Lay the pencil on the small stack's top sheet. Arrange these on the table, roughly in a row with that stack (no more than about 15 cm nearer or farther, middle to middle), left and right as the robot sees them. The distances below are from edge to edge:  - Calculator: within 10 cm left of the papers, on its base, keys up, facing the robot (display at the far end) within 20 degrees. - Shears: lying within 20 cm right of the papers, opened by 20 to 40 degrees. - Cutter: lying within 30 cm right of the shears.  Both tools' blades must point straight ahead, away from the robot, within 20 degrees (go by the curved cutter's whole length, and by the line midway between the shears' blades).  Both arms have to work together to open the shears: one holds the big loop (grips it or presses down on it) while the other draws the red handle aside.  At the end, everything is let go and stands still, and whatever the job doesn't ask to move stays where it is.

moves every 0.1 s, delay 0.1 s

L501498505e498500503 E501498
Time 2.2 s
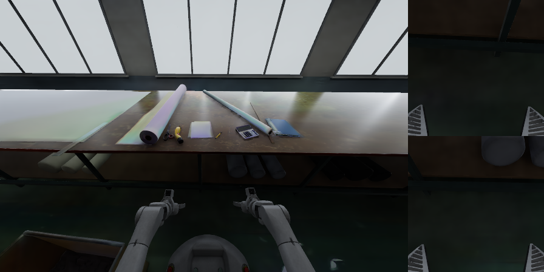C537 R565715340501587548600499500119e552608225 L448717339502588547600498500119e435607225 E500536

L504489518503502499500e493500509
L510476535505505498500e485499517
L514463551508507498500e478497526
L516451562510509498500e471494535
L517443565510511498500e465489541
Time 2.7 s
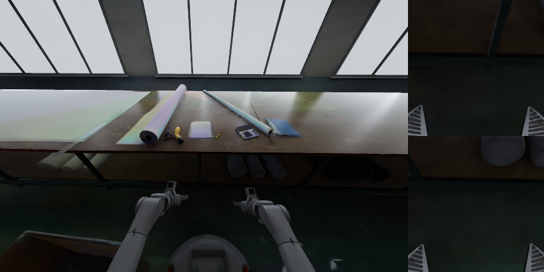C537 R565715341501587549600499500119e552608225 L455706353509584553600495492119e429606232 E500536

L518436564510513499500e461483547
L517432559509515500500e458476550
L513432550508515502500e457469550
L509434540506515503500e457461549
L501439528504515504500e458453545
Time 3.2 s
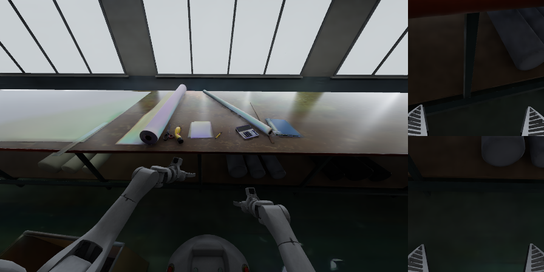C537 R565714341501587549600499500119e552608225 L468676378526576559594493467119e410595254 E500536

L491444518501513506500e459447539
L481451509499511507500e462442533
L471456502498508508500e465440525
L463462495497506508500e469440516
L459466490495504508500e474442509
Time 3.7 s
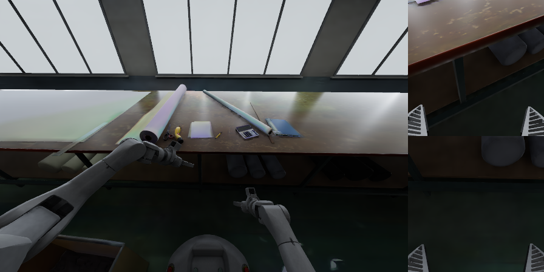C537 R565714341501587549600499500119e552608225 L465653380533580551586498448119e392570270 E500536

L456470487495501507500e478445503
L457472487495499506500e482450498
L461476486495499505500e486458495
L467479488496498504500e490466493
L476485489497498503500e493475493
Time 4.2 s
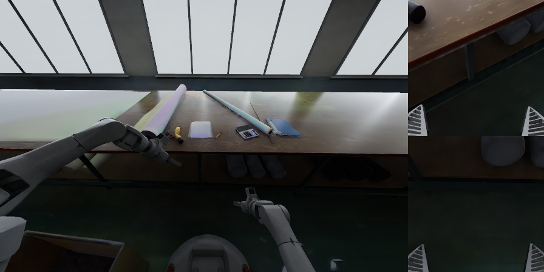C537 R565715341501587549600499500119e552608225 L447642372526587541585499447119e383547271 E500536

L484491494e496485495
L493496498e498494497
L499499499
L501500499
L501500498
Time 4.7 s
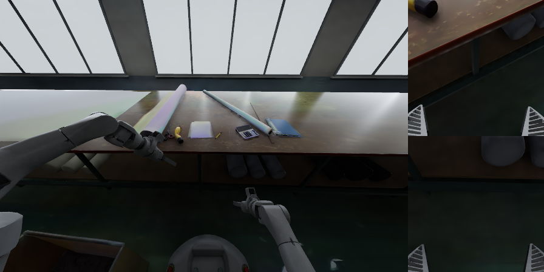C537 R565715341501587549600499500119e552608225 L442638370524588540586501448119e381541269 E500536

hold
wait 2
R496497507501499501500e503501504
R485487525503494503500e511503513
R470471549505488505500e522504527
R462456566507483507500e533504541
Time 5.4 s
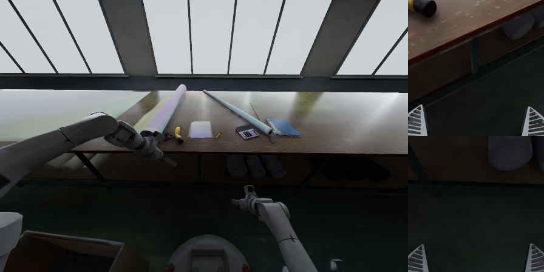C537 R560711346495586550600502505119e555608228 L442638370524589540585500448119e381541269 E500536

R461443572507480507500e542500552
R467435567506478505500e549493560
R478431558504477503500e554484565
R494431545501478502500e557473566
R512432534499481500500e558464562
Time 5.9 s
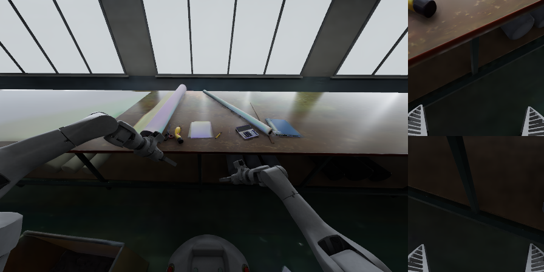C537 R539684373465580548589514542119e576604252 L442638370524589540585500448119e381541269 E500536

R528435523497486498500e556456554
R538439515495490497500e551452544
R544443509495494497500e544452535
R543449506496497499500e536457523
R535461502496499499500e527466514
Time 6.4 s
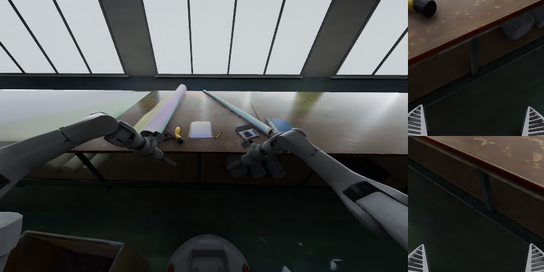C537 R551653378455584531578520560119e601585275 L442638369524589540585500448119e381541269 E500536

R524475502e516478509
R511487503e507490504
R503497501
hold
hold
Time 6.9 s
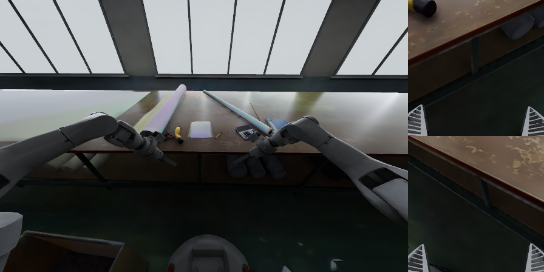C537 R557647378456585529578520559119e606577278 L442638369524589540585500448119e381541269 E500536

hold
R498497503499500501500e499497504
R493492509498501504500e497492513
R486481518496502507500e494484523
R484468529496503510500e491475533
R486452541497504511500e490466538
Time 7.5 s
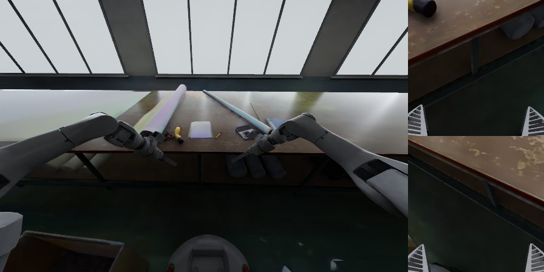C537 R553645380451583525577529557119e605573283 L442638369524589540585500448119e381541269 E500536

R491442547499506510500e489460538
R497433551501507509500e490457534
R503434547502507508500e492458528
R506439540503507507500e494464520
R505457528504504504500e497477512
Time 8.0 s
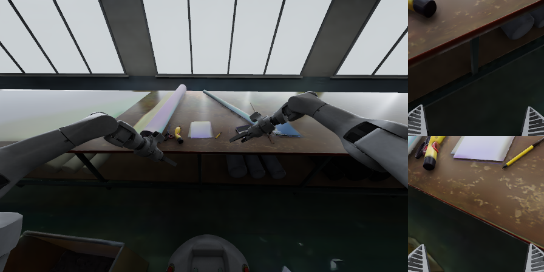C537 R551618401440575528577544546119e600555299 L442638369524589540585500448119e381541269 E500536

R502479513502502501500e498489505
R498493504
R499499501
hold
R499498501
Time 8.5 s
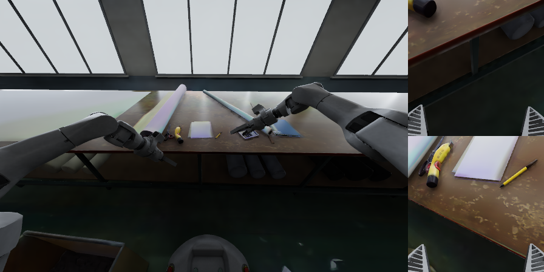C537 R552613404440574530577544546119e600551302 L442638370524589540585500448119e381541270 E500536

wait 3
B504498499
B509495497
B513493496
B517491496
B518490496
B519489495
B519489495
B519489495
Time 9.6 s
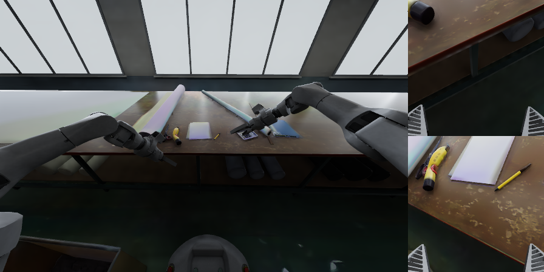C536 R554612411440574531578544545119e601549309 L444637378524589540585500448119e382540278 E500536

B519489495
B519489495
B519489495
B519489495
B519489495
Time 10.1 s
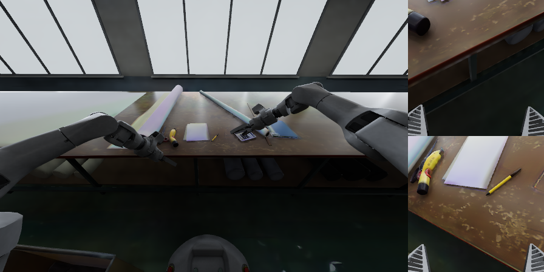C536 R555611408440574531578544545119e603549305 L446637374524589540585500448119e384539274 E500536

B519488495
B519488495
B519488494
B519489494
B519489495
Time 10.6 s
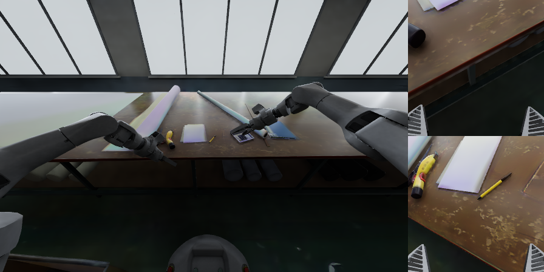C537 R556613407440574531577544545119e604551305 L447639374524589540585500448119e385542274 E500536

B520489495
B520489495
B520489495
B519489495
B519489495
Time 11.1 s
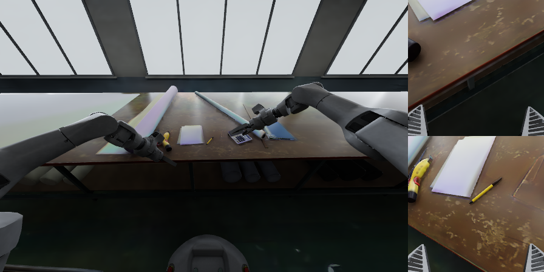C537 R555613408440574530577544546119e603551305 L446639373524589540585500448119e385541273 E500536

B519489495
B519489495
B519489495
B519489495
B519489495
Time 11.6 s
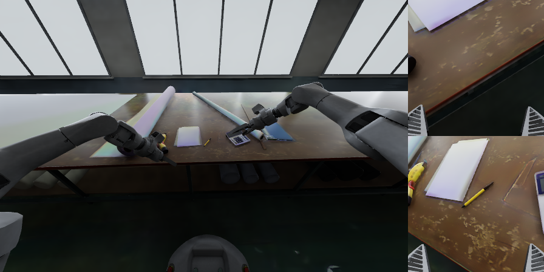C536 R554614410440574531578544545119e601552307 L444640376524589540585500448119e382542276 E500536

B519488495
B519488495
B520488494
B520489494
B520489495
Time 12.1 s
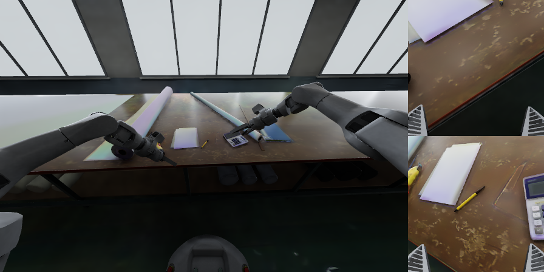C537 R556612404440574531578544545119e603550301 L446638370524589540585500447119e384540270 E500536

B519489495
B519489495
B519489495
B519489495
B519489495
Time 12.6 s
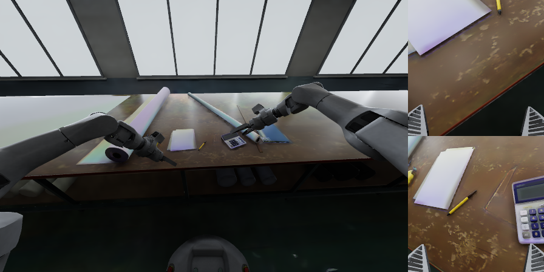C537 R554614410439574529577544547119e604552308 L445640374523589540586500449119e386542273 E500536

B519489495
B519489495
B520489495
B520489495
B520489495
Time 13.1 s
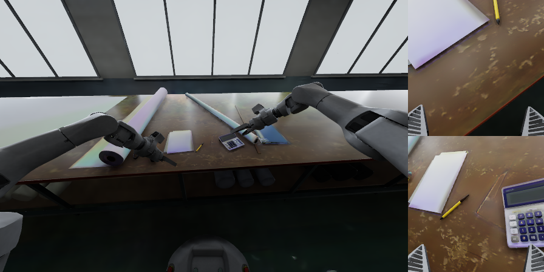C536 R554616404440574531578544545119e601554301 L444642371524589540585500447119e382544272 E500536

B520489495
B519489495
B519489495
B519489495
B519489495
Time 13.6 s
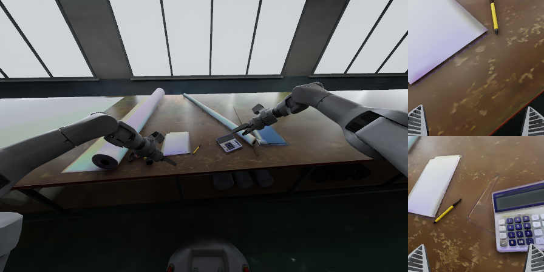C536 R554610408440574531577544546119e602548305 L445636374524589540585500448119e383538274 E500536

B519488495
B519488495
B519488495
B520489494
B520489495
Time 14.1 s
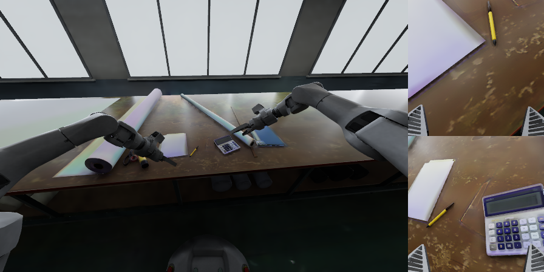C537 R555612410440574531578544545119e603550307 L446638376524589540585500448119e384540276 E500536

B520489495
B520489495
B519489495
B519489495
B519489495
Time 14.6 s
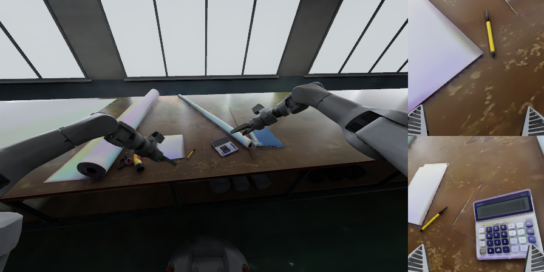C536 R556615409440574530577544546119e604553307 L446641375524589540585500448119e385543275 E500536

B519489494
B519489494
B519489495
B519489495
B520489495
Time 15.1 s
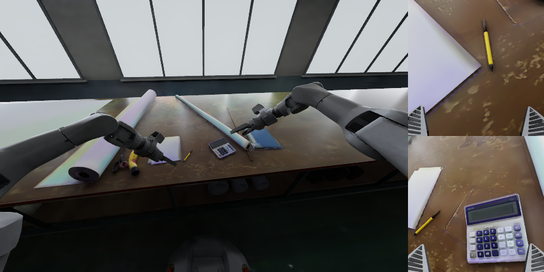C537 R551614404440574530577544546119e599552302 L442640370524589540585500448119e381542270 E500536

B520489495
B520489495
B520489495
B519489495
B519489495
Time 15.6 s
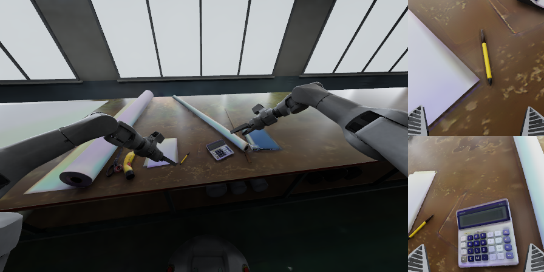C536 R552611409440574531577544545119e600549306 L443637375524589540585500448119e381539275 E500536

B519489495
B519489495
B519489495
B520489494
B520489494
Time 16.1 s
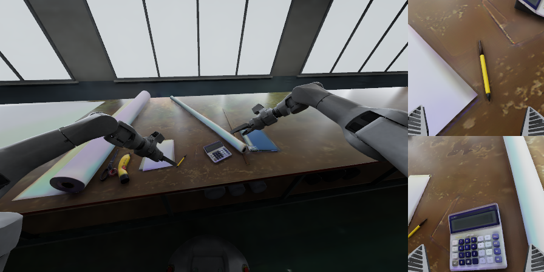C536 R553614410440574530577544546119e602552308 L444640376524589540586500448119e383542275 E500536

B520489495
B520489495
B519489495
B519489495
B519489495
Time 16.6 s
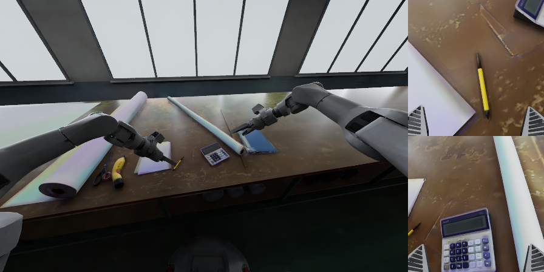C535 R555611410439574530577544547119e605549308 L446637374523589540586500449119e387539273 E500536

B519489495
B519489495
B520489495
B520489495
B520489495
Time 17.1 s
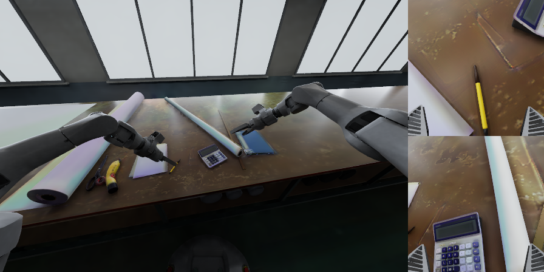C536 R554615406440574531578544545119e601553303 L444641373524589540585500447119e382544273 E500536

B515491496
B511494498
B506496499
hold
hold
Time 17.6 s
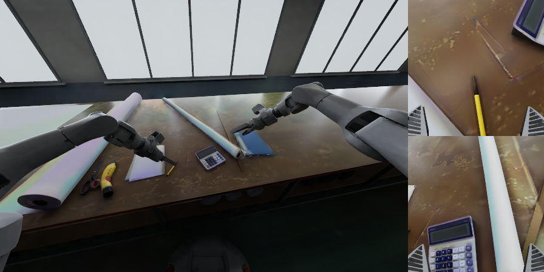C536 R555612406440574531578544545119e602550303 L445638373524589540585500448119e383540273 E500536

hold
hold
L502502502500499500478
L504505503500499500478
L507509504499499499460
L508512504499498499465
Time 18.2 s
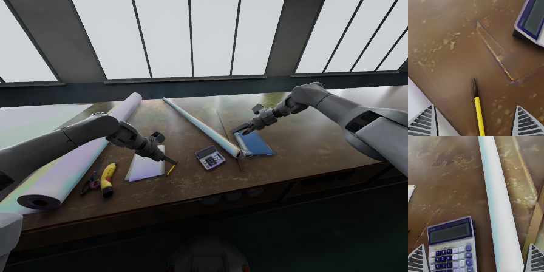C536 R555612406440574531578544545119e602550303 L446639373524588540586500448086e384542274 E500536

L505507504500498500481
L504509501500499500478
L503512500500500500479e501499504
L502514501500500500491e501499504
L500506507
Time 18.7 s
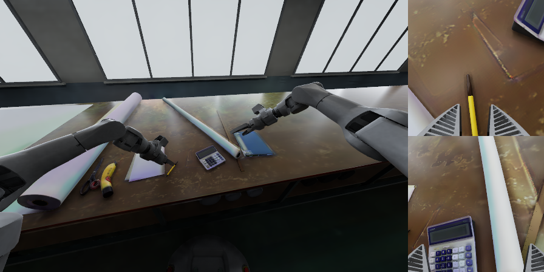C536 R555612406440574531578544545119e602550303 L448645373523589539586499450034e385544276 E500536

L501507506
L503508503
L502507501
L501507501
L501507501
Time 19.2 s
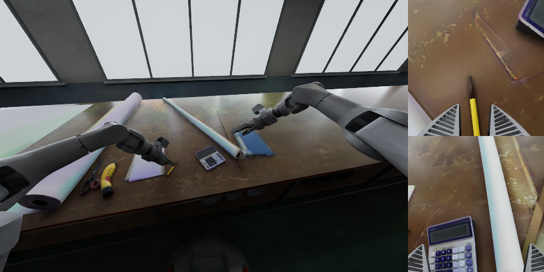C536 R555612406440574531578544545119e602550303 L448649375523589540587500450035e386545277 E500536

L501507500
L501506500
L501506501
L501506501
L501505500
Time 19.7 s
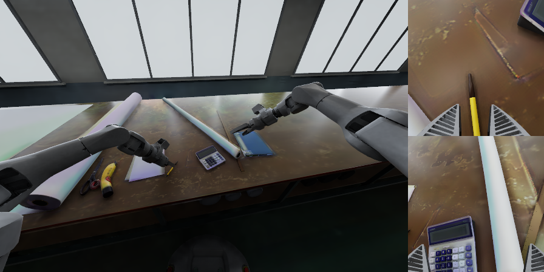C536 R555612406440574531578544545119e602550303 L449651375523589540587500450035e386546277 E500536

L500504500
L500504501
L500504501
L501504501
L501504501
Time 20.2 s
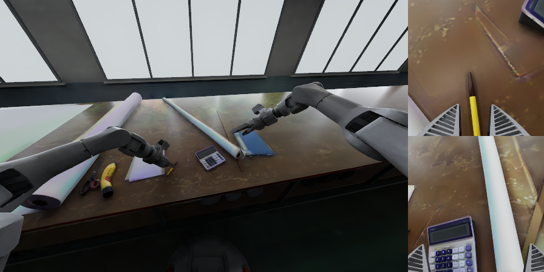C536 R555612406440574531578544545119e602550303 L448653375523589540587500450035e386547277 E500536

L501504500
L501503500
L500503500
L500503501
L500503501
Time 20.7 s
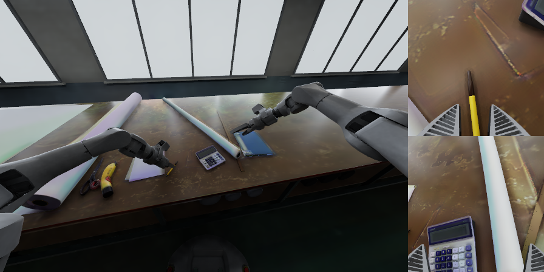C536 R555612406440574531578544545119e602550303 L449654375523589540587500450035e386548277 E500536

L501503501
L501503501
L501504500
L501503500
L501502500
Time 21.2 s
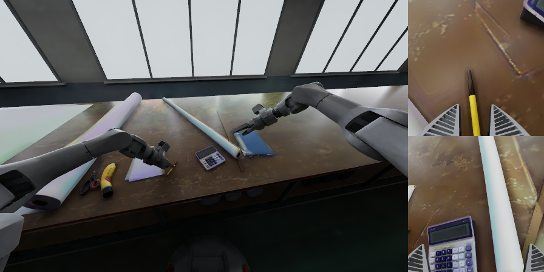C536 R555612406440574531578544545119e602550303 L449655375523589540587500450035e387548277 E500536

hold
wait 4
L500502501
L500503501
L500503500
L500503500
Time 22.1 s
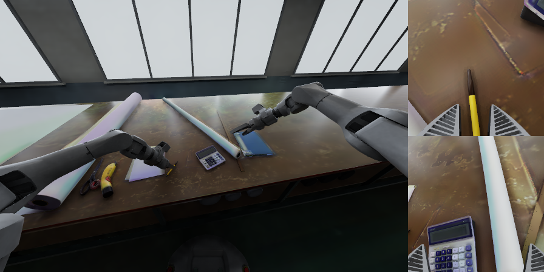C536 R555612406440574531578544545119e602550303 L449656375523589540587500450035e387549278 E500536

L500504500
L500503500
L500503500
L500502500
L500503500
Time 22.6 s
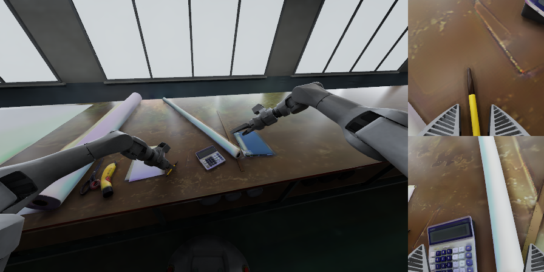C536 R555612406440574531578544545119e602550303 L449657375523589540587500450035e387549278 E500536

L500503500
L500503500500499500495
L500502499500499500495
L500502499500500500490
L499501498499500500490
L500501498499500500490
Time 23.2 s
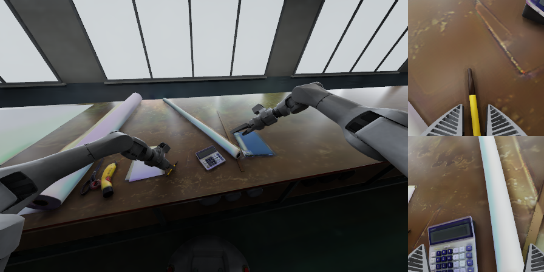C536 R555612406440574531578544545119e602550304 L449657376523588541587500450024e387549278 E500536

L500501498499500500490
L500501498499500500491
L499501499499500500494
L499501499500500500495
L500500499500500500495
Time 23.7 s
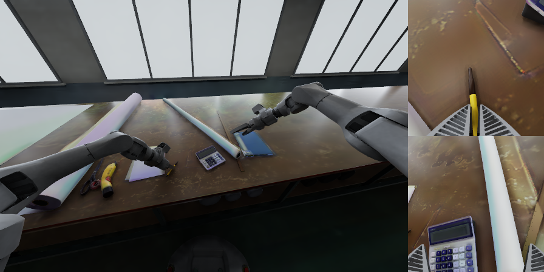C536 R555612406440574531578544545119e602550304 L449658376523588541587500450008e387549278 E500536

L500500499500500500495
L500500500500500500495
L500501500500500500505
L500495500
L500488500
L499485501
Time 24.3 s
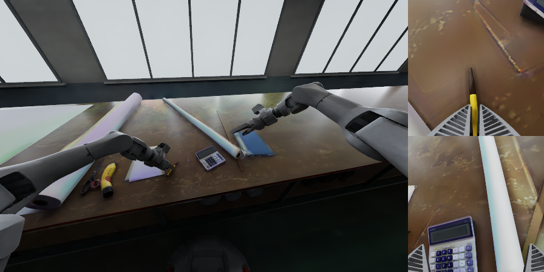C536 R555612406440574531578544545119e602550304 L449656375524588540587499450007e387548277 E500536

L498489503
L499489502
L499486502
L499484502
L499484502
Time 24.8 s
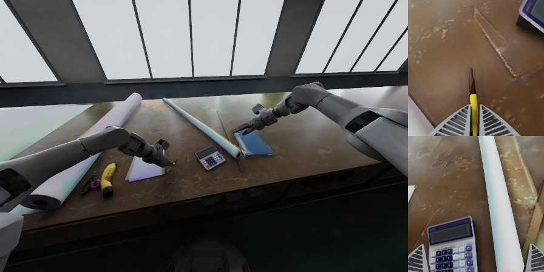C536 R555612406440574531578544545119e602550304 L449650375524588540587499450007e386546277 E500536

L499487502
L498487502
L499485502
L499485502
L499491502
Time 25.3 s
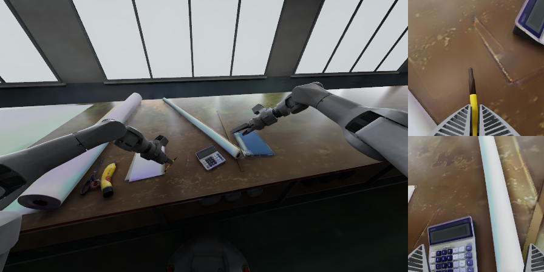C536 R555612406440574531578544545119e602550304 L449644375524589540587499450007e385544277 E500536

L499497502
L499499502
L499499502
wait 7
L498501502e500501501
L493500507e500500501
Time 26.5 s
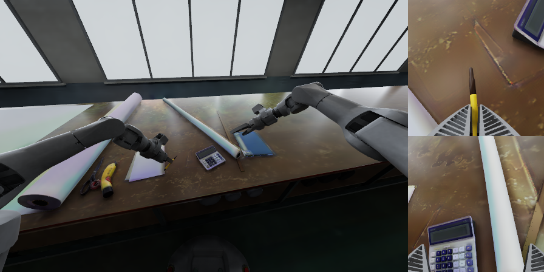C536 R555612406440574531578544545119e602550304 L449642375523588540587500450007e385543276 E500536

L486500513501499499500e500500501
L479499519502498499500e499499499
L472499523502498498500e499499499
L467499523502499498500e499499499
L462498522e499498498
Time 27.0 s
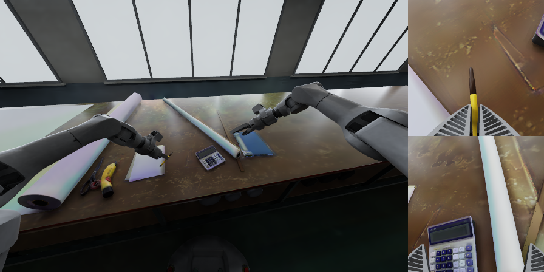C536 R555612406440574531578544545119e602550304 L439641383524587543587500451007e385542276 E500536

L458499517e499498498
L457498514501500500500e498498498
L458499509e498498497
L459501502499500501500e499498498
L462502498498500501500e499499499
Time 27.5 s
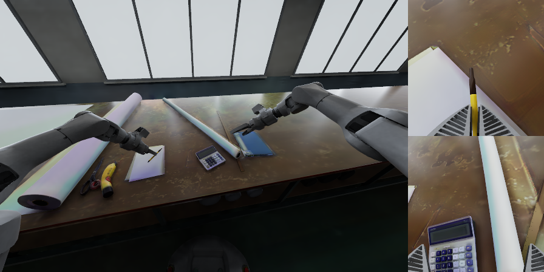C536 R555612406440574531578544545119e602550304 L417640390524587543587500451007e384541275 E500536

L469502497498501501500e500499500
L476503496498501501500e500500500
L486502497e500500501
L496500500e500500501
hold
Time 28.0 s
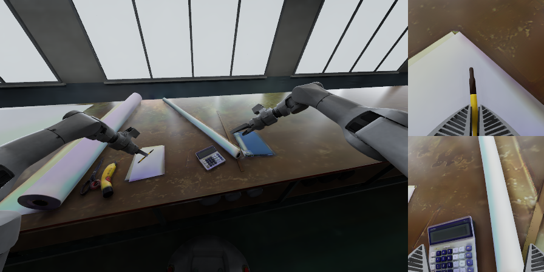C536 R555612406440574531578544545119e602550304 L405641388523588541587500451007e384541275 E500536

hold
hold
hold
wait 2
L501507501
L502512500
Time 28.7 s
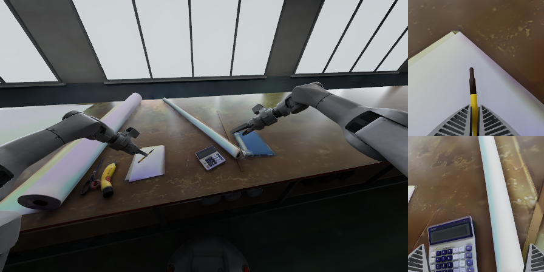C536 R555612406440574531578544545119e602550304 L405641388523588541587500450007e384541275 E500536

L503516500
L504516499499499500500
L504514499
L504513498
L503510498
